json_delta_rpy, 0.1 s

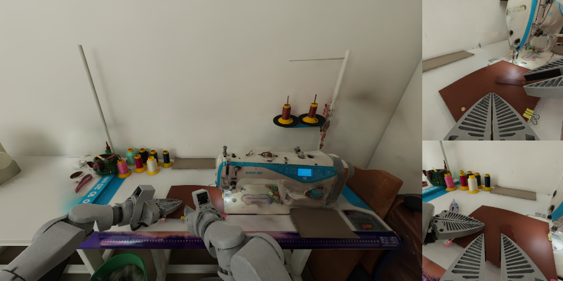R 352 97 53, 79 33 -52, 39 -92 0, 30. L 401 160 20, 60 -66 -44, -75 -67 -1, 0. Base. Camera -124 24 583, 89 0 -45, 0 -100 0

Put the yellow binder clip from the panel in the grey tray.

{"right": {"position": {"x": -5.0, "y": 3.3, "z": -1.2}, "rotation": {"roll": 0.1, "pitch": 0.0, "yaw": -0.2}}}
